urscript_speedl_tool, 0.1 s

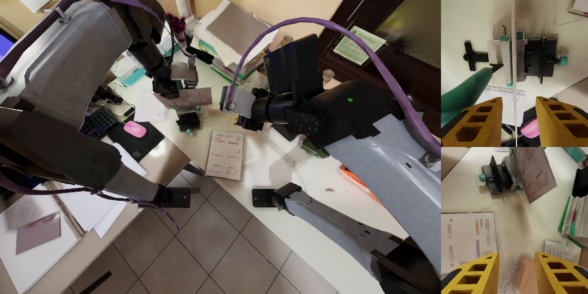R 53 329 212, -47 76 45, 22 -40 89, 31. L -163 363 323, 7 98 19, 13 18 -98, 30. Camera 561, 0 96 29, 100 0 0

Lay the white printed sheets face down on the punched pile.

speedl(in_tool([0.000, 0.000, 0.000, 0.00, 0.00, 0.00]), a=5) # right
rq_move(173) # right
speedl(in_tool([0.000, -0.003, 0.016, 0.02, 0.01, 0.00]), a=5) # left
rq_move(172) # left
